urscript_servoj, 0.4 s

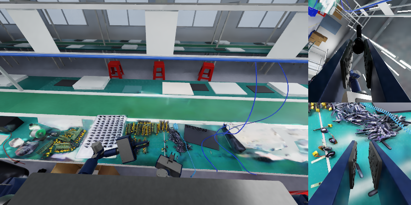R joints -87 104 33 -59 -64 75 102, 444 -136 48, 76 -34 -56, -41 -91 0, 15. L joints -100 -109 65 -57 -78 99 -13, 427 51 241, 15 -95 26, 62 30 73, 14. Torso joints 645. Base. Camera 111 0 857, 75 2 -66, 3 -100 1
servoj([-1.5193, 1.8152, 0.5694, -1.0247, -1.1136, 1.3117, 1.7799]) # right
rq_move(212) # right
servoj([-1.7415, -1.8985, 1.1386, -0.9917, -1.3657, 1.7246, -0.2219]) # left
rq_move(214) # left
set_torso([0.645])
set_base([0.000, 0.000, 0.0000])

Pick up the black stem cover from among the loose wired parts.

servoj([-1.5232, 1.7794, 0.5978, -1.1422, -1.0067, 1.3041, 1.6464]) # right
rq_move(210) # right
rq_move(228) # left
set_base([0.000, 0.000, 0.0001])
